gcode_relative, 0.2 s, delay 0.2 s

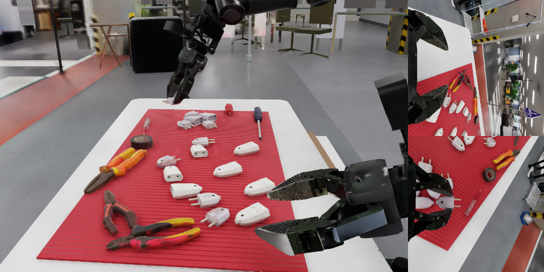R 648 -342 77, 43 31 -85, 58 -81 0, 34. L 442 370 126, 90 -25 -37, -27 -96 0, 86. Camera 483 787 395, 6 -93 -36, -100 -6 0

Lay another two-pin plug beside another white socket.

T1 G91 G1 X-6.6 Y18.7 Z-0.4 A0.1 B0.0 C0.2 S22.4
T2 G91 G1 X0.0 Y0.0 Z0.0 A0.0 B0.0 C0.0 S85.9
